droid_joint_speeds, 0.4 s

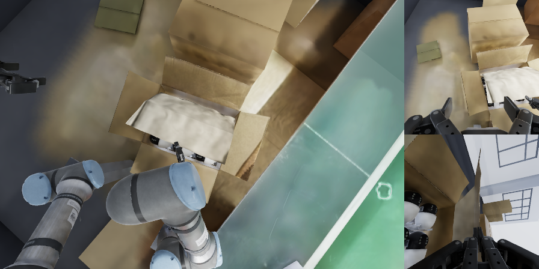R joints -46 -135 -149 -90 -96 100, 388 -43 -63, 62 75 -25, 31 6 95, 4. L joints -44 -54 -110 -86 71 41, 375 343 429, 46 0 -89, 3 -100 1, 88. Camera 430 -175 952, 7 4 -100, 50 -86 0

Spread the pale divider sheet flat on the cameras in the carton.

[0.02, -0.19, 0.05, 0.11, 0.02, 0.04, 1.00, 0.00, 0.00, 0.00, 0.00, 0.00, 0.00, 0.00]
